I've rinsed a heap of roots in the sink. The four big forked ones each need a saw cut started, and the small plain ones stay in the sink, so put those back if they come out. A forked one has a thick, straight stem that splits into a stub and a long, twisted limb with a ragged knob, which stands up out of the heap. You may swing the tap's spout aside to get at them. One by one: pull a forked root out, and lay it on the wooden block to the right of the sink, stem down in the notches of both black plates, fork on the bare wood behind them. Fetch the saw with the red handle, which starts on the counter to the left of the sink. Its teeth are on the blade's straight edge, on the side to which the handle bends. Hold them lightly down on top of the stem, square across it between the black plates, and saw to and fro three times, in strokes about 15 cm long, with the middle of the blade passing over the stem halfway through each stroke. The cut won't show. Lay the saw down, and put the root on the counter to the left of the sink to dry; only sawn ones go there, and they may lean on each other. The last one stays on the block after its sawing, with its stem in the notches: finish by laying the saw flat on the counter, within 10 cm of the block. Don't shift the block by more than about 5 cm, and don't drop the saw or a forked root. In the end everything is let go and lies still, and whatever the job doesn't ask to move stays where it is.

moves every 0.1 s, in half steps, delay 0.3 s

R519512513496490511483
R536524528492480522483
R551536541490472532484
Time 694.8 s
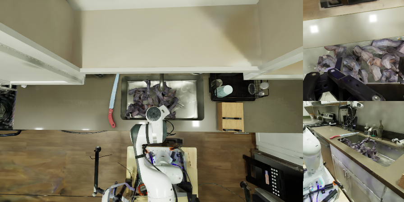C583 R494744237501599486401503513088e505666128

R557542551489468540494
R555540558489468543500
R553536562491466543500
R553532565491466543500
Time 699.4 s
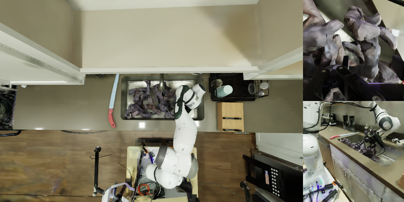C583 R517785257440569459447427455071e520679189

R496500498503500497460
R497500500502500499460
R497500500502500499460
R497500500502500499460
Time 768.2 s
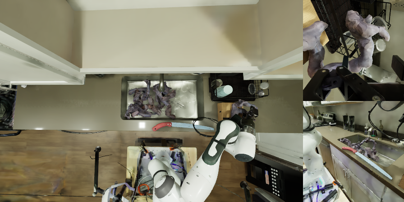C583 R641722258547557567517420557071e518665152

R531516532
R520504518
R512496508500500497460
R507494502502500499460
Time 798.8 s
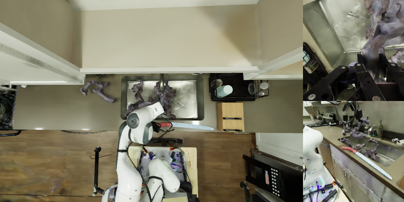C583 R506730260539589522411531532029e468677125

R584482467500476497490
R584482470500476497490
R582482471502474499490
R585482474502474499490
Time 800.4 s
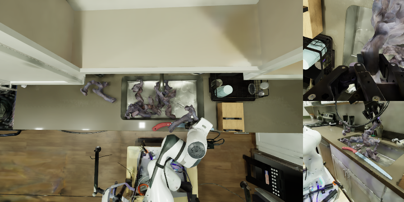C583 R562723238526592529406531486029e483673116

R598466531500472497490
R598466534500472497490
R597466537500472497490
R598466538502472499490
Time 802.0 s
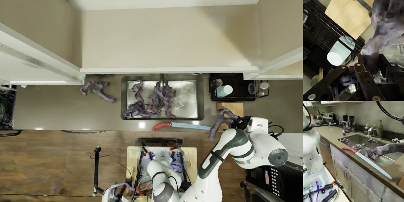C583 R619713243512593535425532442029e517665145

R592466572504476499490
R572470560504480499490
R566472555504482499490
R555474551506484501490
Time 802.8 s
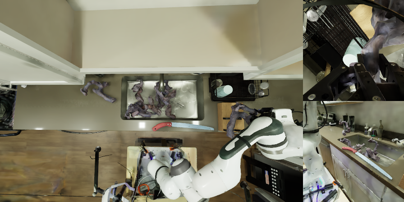C583 R640709253505593536438532428029e536673168

R529480536508492501490
R525480534508492501490
R521480532508492501490
R521480532508492501490
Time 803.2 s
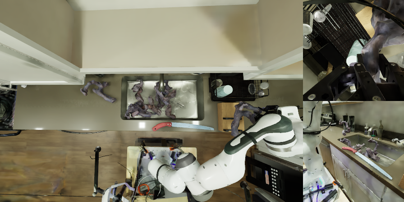C583 R645708255504593536441531426029e542678173

R516480529508492501490
R512482527508494501490
R506482523508494501490
R502482524510496502490
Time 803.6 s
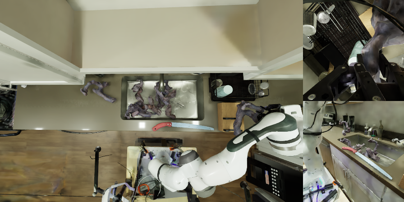C583 R648707257504593536443531424029e547682176

R501482523510496502490
R499482521510496502490
R501486517508498501490
R500492510
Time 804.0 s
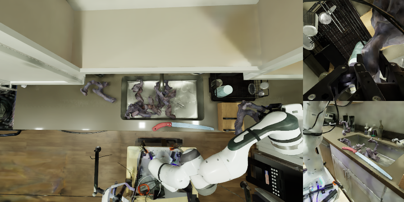C583 R649707258504593536443531424029e549684177

R499496506
hold
hold
hold
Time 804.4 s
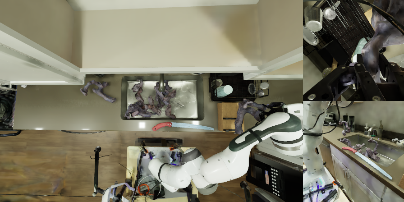C583 R649705260502592539444534424029e550685177

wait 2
R510524487508504501490
R518546475516510500490
R520562474515508503490
R506566472510506510490
R494562477507502512490
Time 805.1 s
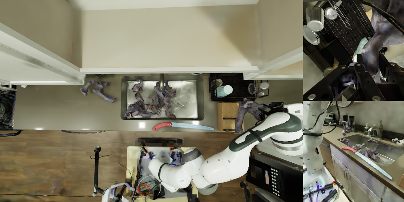C583 R650706260503591541444535425029e550684177

R493554485506502513490
R495552491504500512490
R499552496503500513490
R497552505503500510490
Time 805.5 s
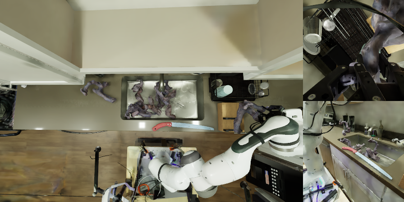C583 R655716257502589545440537429029e549683175

R492552512502500509490
R484544521501500507490
R479534525
R476532525
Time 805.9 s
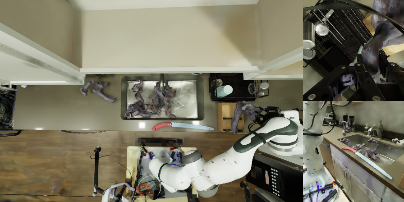C583 R655723257497589546438534429029e550684175

R478530521
R478530518
R478528518
R477528516
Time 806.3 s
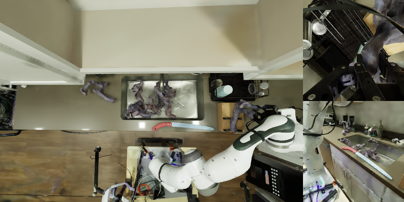C583 R654726260496589546438534429030e551684176

R477528516
R476528517
R476526515
R479522509
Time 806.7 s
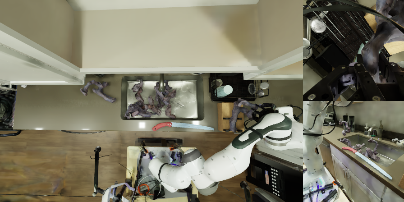C583 R653727262495588546439534429030e550684176

R481518505
R481516502
R483516501
R483514501
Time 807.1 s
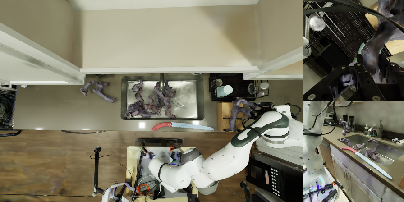C583 R652729264495588546439534428030e550684177

R484514500
R485514497
R485514497
R486514496
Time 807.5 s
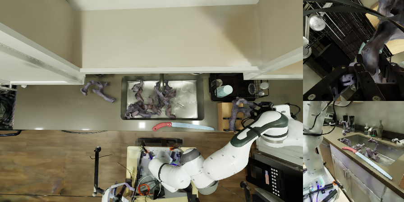C583 R652729265496588547439535429030e549684177

R489514496
R491514495
R495514494
R495514494
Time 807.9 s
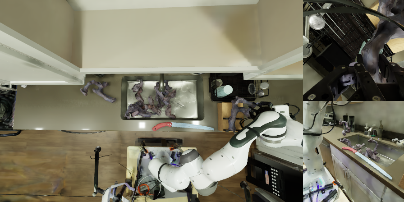C583 R651729265496588548438535430030e548683176

R495514494
R495514494497498503540
R496514493497498503540
R496514493497498503540
R502506493497498500533
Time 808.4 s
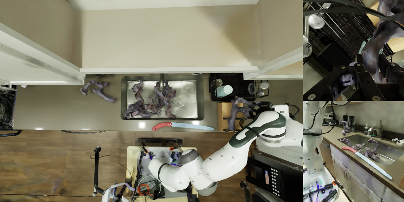C583 R651729265496588548437535431030e548683176

R506494492499498498524
R509490492497498497515
R508490494497498497506
R509492495
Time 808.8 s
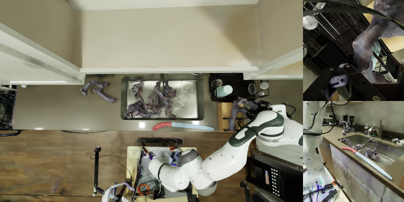C583 R649732265494588547437533430060e547683176

R509494498
R510496500
R508498501
R507502502
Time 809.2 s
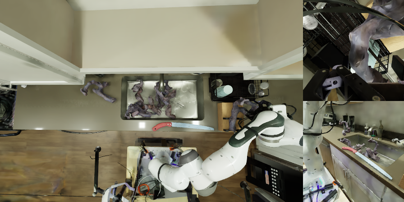C583 R649731264495589546437533430071e547682176

R505504503
R504506505
R505464481500500500490
R507418455500500500490
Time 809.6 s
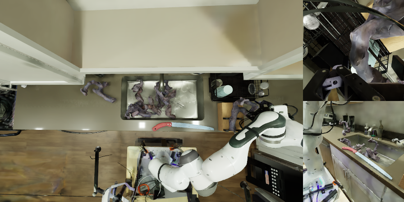C583 R650730264495589546437533430071e548682176

R498416450500504503492
R490432456500508503500
R480460472498512507500
R475478485498512507500
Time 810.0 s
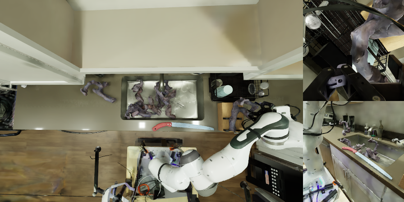C583 R650726261495589546438533429060e548683175

R474486487499512508500
R474488487498512507500
R471488487498512507500
R469488484499510508500
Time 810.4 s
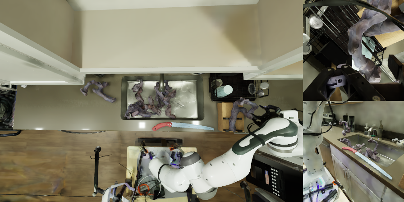C583 R650719256495589545435531431060e548681173

R471490487501508507500
R476494489499508506500
R478498492501506504500
R479500494501506504500
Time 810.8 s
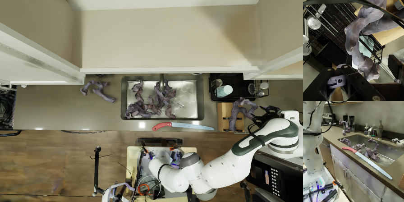C583 R649717255494590544432529432060e547681173

R479500494501504504500
R479500494
R482500494
R486504496
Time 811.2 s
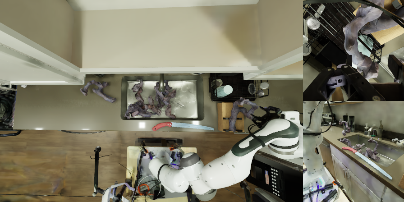C583 R648717255494590544431528433060e547680172

R492508496
R499508498
R506506501
R508504504
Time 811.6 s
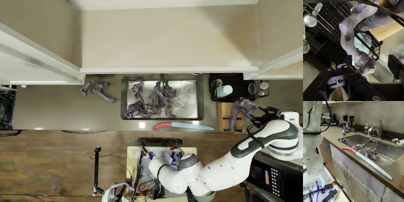C583 R645716254493589544430528434060e545679171

R508500504
R505500503
R505498503
R504500502
